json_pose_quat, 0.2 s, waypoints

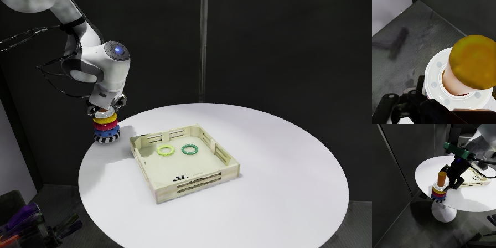R 536 355 113, 6 61 -79, 99 -11 -1, 85. Camera 183 -484 522, 60 64 -47, 73 -68 0
{"arm": {"position": [0.536, 0.355, 0.113], "rotation": [0.220, -0.704, -0.631, -0.240], "gripper": 0.085}}

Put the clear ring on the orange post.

{"arm": {"position": [0.538, 0.356, 0.112], "rotation": [0.221, -0.703, -0.632, -0.241], "gripper": 0.062}}
